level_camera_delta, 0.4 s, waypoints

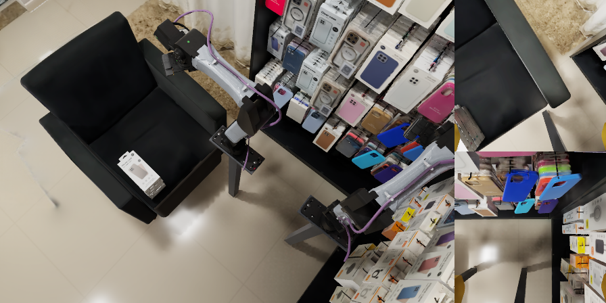R 572 860 333, 31 88 35, 77 -2 -64, 93. L -134 923 638, -11 89 44, 97 -1 25, 93. Camera 1473, 0 94 34, 100 0 0

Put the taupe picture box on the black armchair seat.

L411519368507451505500
